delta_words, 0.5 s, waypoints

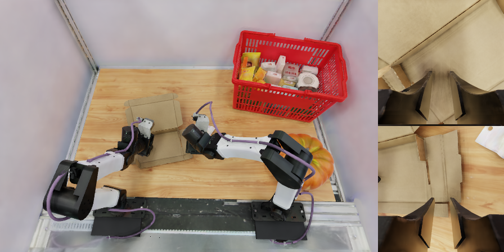R -6 901 420, -28 76 59, 96 28 9, 29. L -197 931 441, 30 69 66, 92 -2 -40, 31. Camera 952, -1 87 50, 100 2 0

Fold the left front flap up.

R right 5 up 7 near 13 tipnear 4 cw 1 tipleft 10 open 6 L left 9 down 11 near 8 tipnear 3 ccw 3 tipleft 2 close 1
